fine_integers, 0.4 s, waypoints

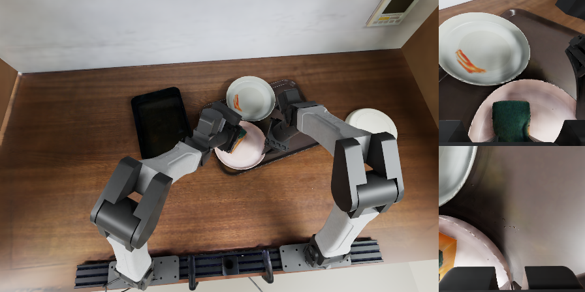R 332 -153 21, 9 26 -96, -41 -87 -27, 3. L 390 -44 30, 49 -63 -61, -72 -69 13, 37. Camera 69 21 787, 37 -3 -93, -9 -100 -1
33199,-15315,2091,-27966,6132,-445,316,39043,-4416,3032,23010,-8943,10486,3664

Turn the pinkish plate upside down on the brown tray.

33272,-15513,1999,-28052,6135,-505,0,36289,-3521,2323,23251,-8748,10358,3281
